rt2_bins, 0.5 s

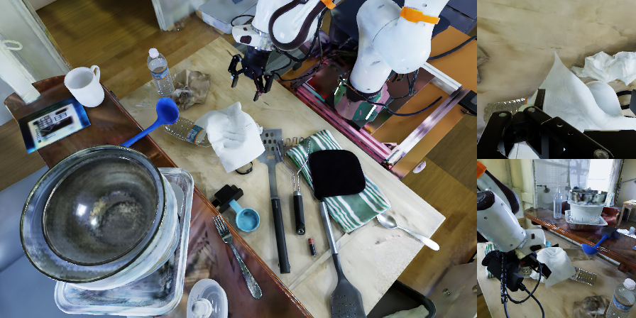R 354 -221 124, 44 8 -90, -20 98 -1, 86. Camera 784 248 917, -29 -34 -89, -75 66 0

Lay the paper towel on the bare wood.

0 146 131 103 129 129 130 7
